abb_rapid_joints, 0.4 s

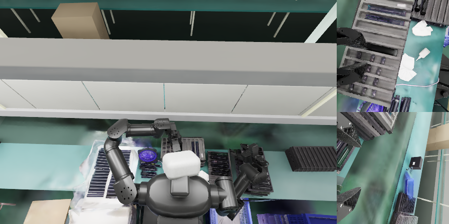R joints 4 -9 -46 -130 31 47 93, 374 -439 240, 74 33 -59, 41 -91 1, 92. L joints -103 33 -107 -113 5 2 -68, 366 -4 244, -4 -16 -99, -22 97 -14, 32. Camera -89 41 1417, 54 2 -84, 3 -100 0
T_ROB_R: MoveAbsJ [4.5,-8.5,-46.3,-129.7,30.7,46.7,93.4], vmax, fine, tool0;
T_ROB_R: g_MoveTo 92.4;
T_ROB_L: MoveAbsJ [-102.7,32.9,-107.1,-112.7,5.3,1.7,-67.9], vmax, fine, tool0;
T_ROB_L: g_MoveTo 32.3;

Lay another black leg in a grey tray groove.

T_ROB_L: MoveAbsJ [-109.5,57.7,-114.4,-137.4,9.2,15.7,-68.4], vmax, fine, tool0;
T_ROB_L: g_MoveTo 33.5;
